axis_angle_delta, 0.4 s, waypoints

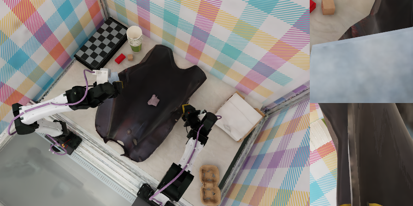R 462 -170 165, 45 79 -41, -53 -13 -84, 8. L 340 163 291, 75 12 -65, 38 -88 28, 57. Camera 110 -223 1293, 24 16 -96, 55 -83 0

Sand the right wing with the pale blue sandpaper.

right position: 0.0 0.0 0.0; rotation: -0.15 0.88 -0.44 0.1; gripper: 0.0
left position: 0.3 -8.9 -4.6; rotation: -0.41 -0.72 0.56 11.3; gripper: 1.7
